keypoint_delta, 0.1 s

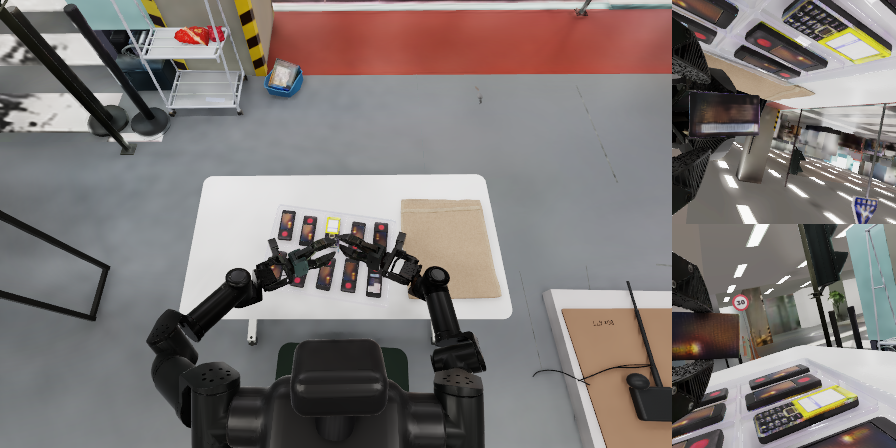R -7 1113 441, -89 11 44, -1 97 -26, 44. L -19 1106 418, 88 14 45, 1 -96 28, 61. Camera 1243, -1 91 42, 100 2 0

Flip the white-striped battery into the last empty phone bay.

R500500500500507498500493502 L494499497500495501500504498
